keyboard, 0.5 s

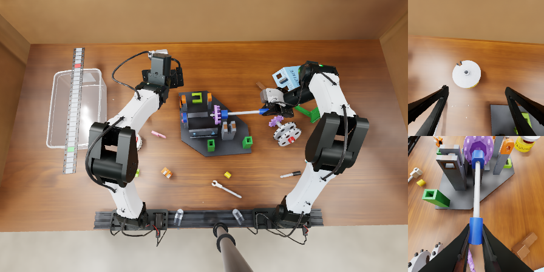R 222 790 349, -64 77 -6, -8 1 100, 20. L -156 777 499, -8 69 72, 99 0 10, 98. Camera 894, -1 95 30, 100 1 0

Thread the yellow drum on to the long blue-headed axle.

R> x5 L> a6 f13 w5 q3 l1
